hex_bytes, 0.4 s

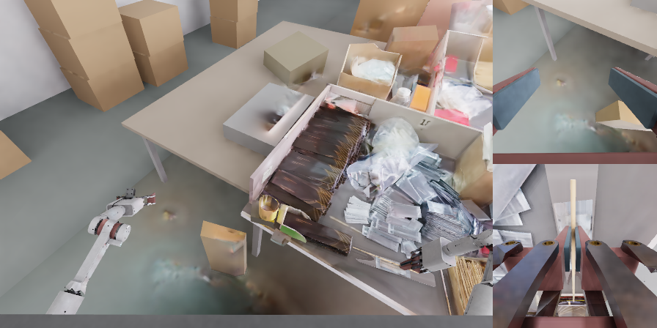R 604 918 298, -17 98 8, -40 0 -91, 4. L -412 796 533, -3 66 75, 100 0 3, 78. Base. Camera 955, 0 75 66, 100 0 0

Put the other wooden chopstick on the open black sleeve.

7A880280F808801800FFF800800800800800800002800800800
